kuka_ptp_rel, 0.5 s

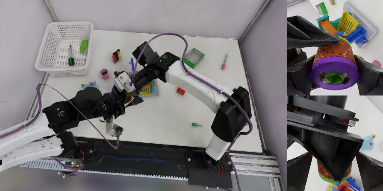R joints 48 103 91 -49 -57 -75, 188 90 211, -44 76 -48, 74 61 29, 85. L joints -53 45 35 -25 3 103, 196 89 195, 47 -70 -55, -14 55 -82, 68. Camera -122 -14 829, 46 2 -89, 7 -100 1

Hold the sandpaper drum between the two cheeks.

R: PTP_REL {A1 0.01, A2 -0.59, A3 -0.89, A4 0.90, A5 0.15, A6 0.01}
R: GRIP(32.3)
L: PTP_REL {A1 0.35, A2 0.00, A3 0.16, A4 0.01, A5 0.22, A6 0.01}
L: GRIP(27.3)
